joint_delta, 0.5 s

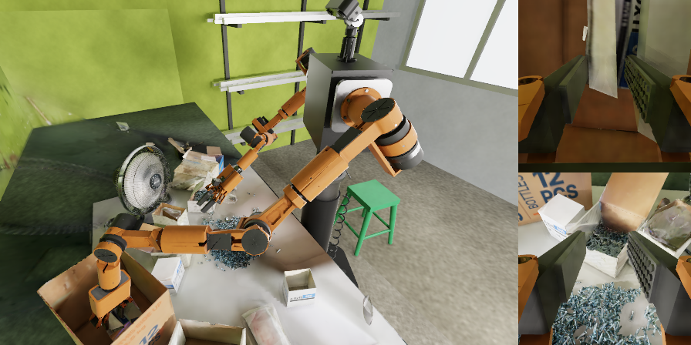R joints 139 -99 -147 -83 6 72 38, 507 118 204, 72 38 -59, 47 -88 1, 36. L joints -139 -76 116 -43 -31 70 33, 723 489 125, 30 -7 -95, -61 -78 -13, 33. Torso joints 84. Base. Camera 336 871 868, -5 -82 -56, -100 6 0

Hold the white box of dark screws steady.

R500500500500500500500499 L482519498423494584474499
